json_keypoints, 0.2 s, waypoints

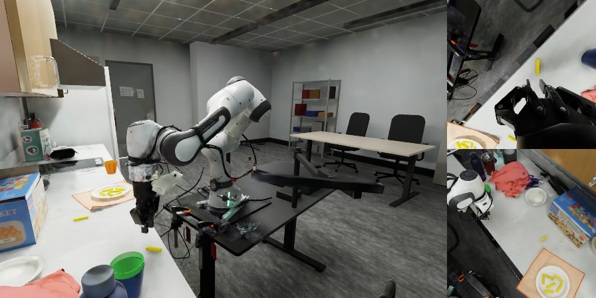R 515 187 203, 1 0 -100, 85 53 1, 31. Camera 811 850 612, -68 -70 -21, -71 70 0
{"arm": {"points": [513.3, 186.7, 323.1, 493.1, 173.1, 202.9, 536.1, 200.3, 203.3]}}

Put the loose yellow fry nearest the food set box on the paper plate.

{"arm": {"points": [516.7, 217.9, 324.4, 495.5, 203.7, 204.4, 538.6, 231.2, 204.4]}}
